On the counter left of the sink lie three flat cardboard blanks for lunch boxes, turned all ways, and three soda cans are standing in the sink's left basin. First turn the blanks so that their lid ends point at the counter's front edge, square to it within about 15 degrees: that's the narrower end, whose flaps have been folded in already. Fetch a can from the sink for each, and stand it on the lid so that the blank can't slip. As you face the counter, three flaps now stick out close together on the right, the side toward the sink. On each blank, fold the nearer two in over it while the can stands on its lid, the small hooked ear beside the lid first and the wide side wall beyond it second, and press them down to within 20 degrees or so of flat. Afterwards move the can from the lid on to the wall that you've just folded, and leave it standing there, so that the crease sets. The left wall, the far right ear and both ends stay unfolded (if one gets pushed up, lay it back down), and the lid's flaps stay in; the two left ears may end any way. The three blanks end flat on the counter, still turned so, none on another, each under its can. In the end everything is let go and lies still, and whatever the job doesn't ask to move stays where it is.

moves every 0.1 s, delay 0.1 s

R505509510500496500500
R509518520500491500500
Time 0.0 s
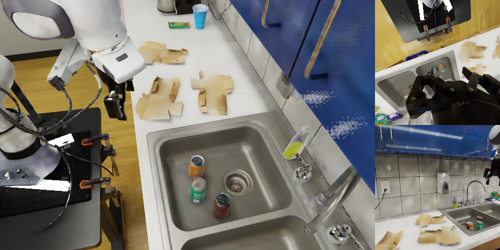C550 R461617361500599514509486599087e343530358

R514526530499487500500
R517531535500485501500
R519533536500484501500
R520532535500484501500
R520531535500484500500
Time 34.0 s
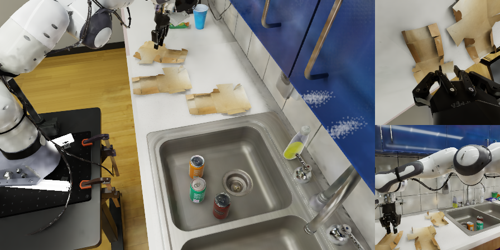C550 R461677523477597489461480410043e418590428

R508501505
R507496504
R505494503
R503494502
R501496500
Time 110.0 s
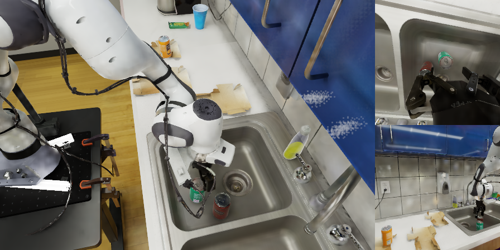C550 R511695350500600501461499592087e426550363

R497498500
R497498500
R497498500
R495509499
R492520497
R494519497
R499525497
R503527497
R505529497
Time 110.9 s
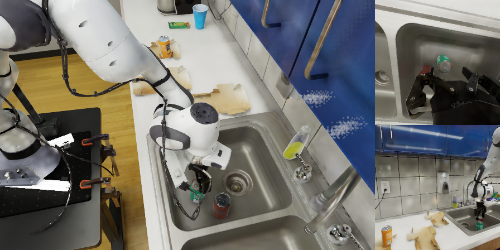C550 R507699350498600501462498592087e427551363

R506526498
R508523498
R510520499500500497500
R511518499500500497500
R511518499500500497500
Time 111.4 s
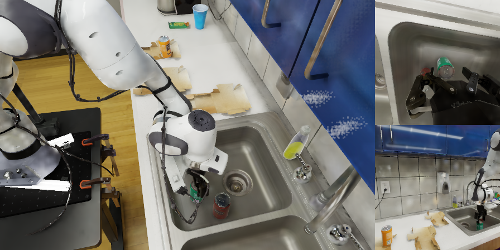C550 R506705350498600500462499592087e430554363

R511516500
R511517500
R512517500
R512515501
R512513501
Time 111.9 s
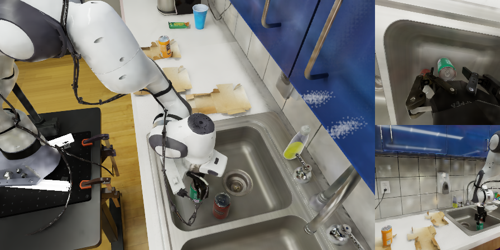C550 R506709349498600500462499592087e431556363

R511510501
R511509501
R511508501
R509508501
R506506500
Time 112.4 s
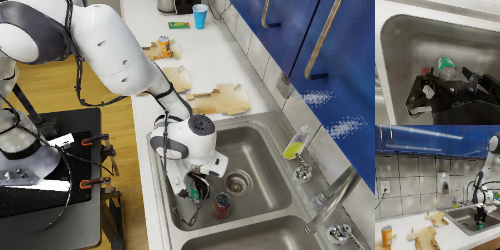C550 R507710350499600500462500592087e433558363

R503504500
hold
hold
R499498500
R499498500
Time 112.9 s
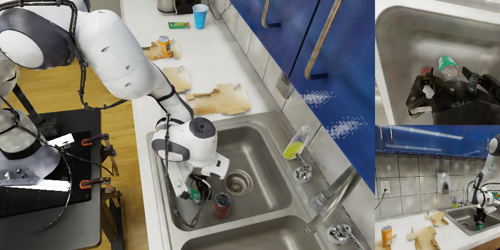C550 R509712350501600500462500593087e434560362

R499498500
R499498500
R499498500
R499498500
R499498500
R499498500
R499498500500500500460
R499498500500500500460
R499498500500500500460
R499498500500500500460
R498498500500500500460
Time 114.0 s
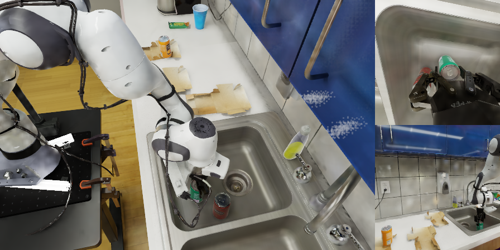C550 R509712350501600500462500592062e434559362

R498499500500500500460
R498499500500500500460
R498499500500500500460
R498499500
R498499500
R498499500
hold
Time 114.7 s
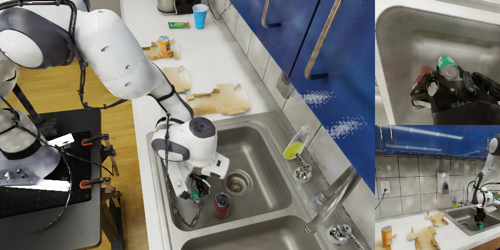C550 R509712350501600500462500592058e434559362

R499486500
R500474500
R501453500
R499436500
R497425499
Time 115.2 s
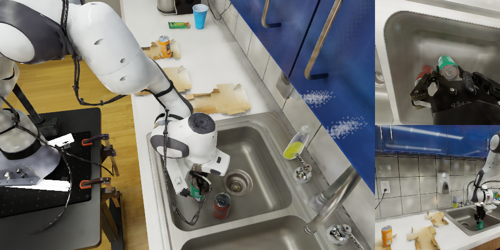C550 R510705350502600501462500592058e430555362

R495420498
R492422500
R491426502
R487438510
R485448518498501502490
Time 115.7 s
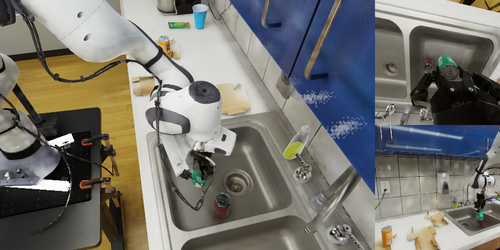C550 R510678350502600502461499592058e416541363

R482462527498502502490
R480472534498503502490
R479482538497504502490
R478487541497504501490
R478489542498504501490
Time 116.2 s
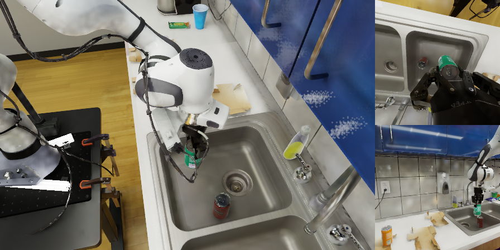C550 R504666362501600502461498592058e404534366

R479489542498504501490
R480489541498505500490
R481489541498505500490
R481490542498505500490
R482490542498504500490
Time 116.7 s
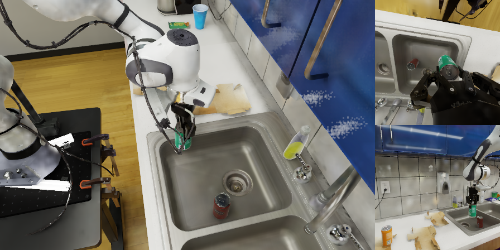C550 R495664379500600503463498593058e397531369

R482491542498504499490
R482491542497504499490
R483492542497504499490
R483492542498504499490
R484493543498505499490
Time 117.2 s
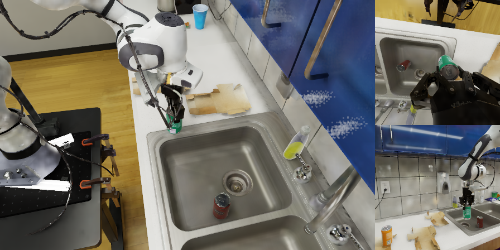C550 R487662395500600502465498594058e392530371

R484493542498505499490
R484494543498505499490
R485495543498504499490
R485496543498504499490
R485496544499504499490
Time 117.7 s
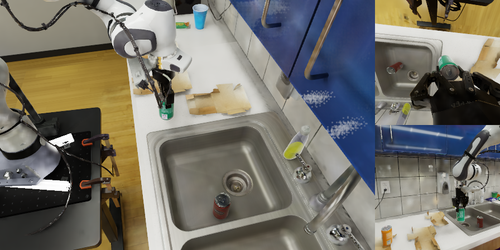C550 R479662412499600502467498595058e389529374

R485496544499504498490
R485496545499505498490
R486496545499505498490
R486497546499505498490
R488497546499504498490
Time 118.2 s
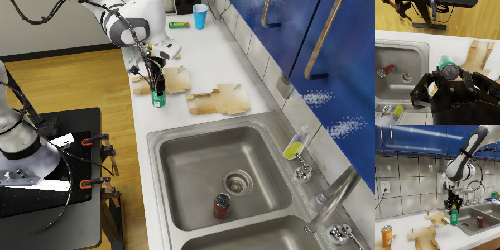C550 R470662428499600501470498595058e387529377

R489497547499504498490
R491498549499504498490
R492498551499505498490
R492500553499505499490
R492502554499505499490
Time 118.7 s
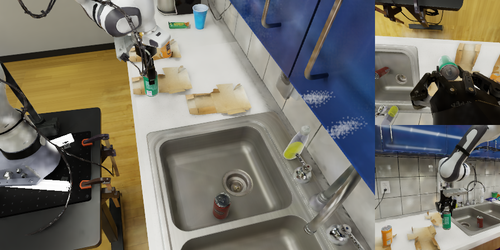C550 R462661443500600501472499596058e386529380

R492505554499504500490
R492507554499504500490
R497506540499504500490
R499508538499504500490
R500509535499504500490
